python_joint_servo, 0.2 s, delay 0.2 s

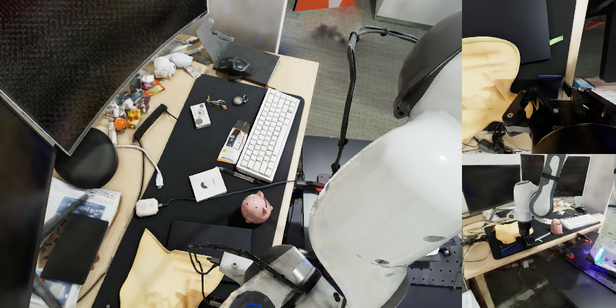R joints 20 17 10 -148 -15 165 -34, 368 238 16, 0 0 -100, -97 22 0, 65. Camera 396 226 839, 3 -46 -89, -100 -6 0
arm.servo_j([0.351, 0.305, 0.173, -2.585, -0.263, 2.882, -0.595])
arm.gripper.move(0.065)

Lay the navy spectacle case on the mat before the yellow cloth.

arm.servo_j([0.352, 0.307, 0.171, -2.584, -0.265, 2.884, -0.592])
arm.gripper.move(0.079)
